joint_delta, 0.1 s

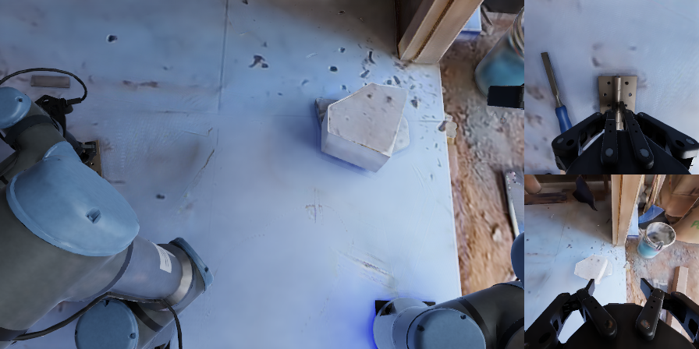R joints -72 -53 -111 -77 83 14, 370 -356 428, 50 3 -87, 2 -100 -2, 87. L joints -46 -95 -133 -42 90 30, 377 482 28, -1 0 -100, 22 -97 0, 12. Camera 74 16 973, 29 2 -96, 3 -100 -1

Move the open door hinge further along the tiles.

L502495500506500502488
